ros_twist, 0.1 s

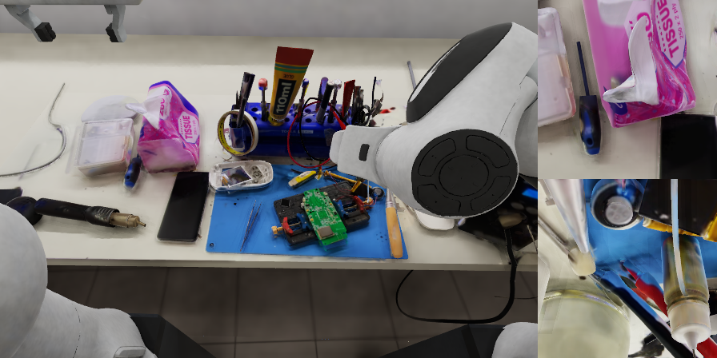R 308 -132 117, 70 -19 -69, 23 97 -3, 38. L 325 310 309, -2 -1 -100, 0 -100 1, 78. Camera -29 63 485, 60 2 -80, 3 -100 0

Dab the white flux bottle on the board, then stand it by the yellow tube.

right_twist: {linear: {x: 0.000, y: 0.021, z: -0.048}, angular: {x: -0.11, y: -0.31, z: -0.01}}
right_gripper: {position: 0.038}
left_twist: {linear: {x: 0.000, y: 0.000, z: 0.000}, angular: {x: 0.00, y: 0.00, z: 0.00}}
left_gripper: {position: 0.078}
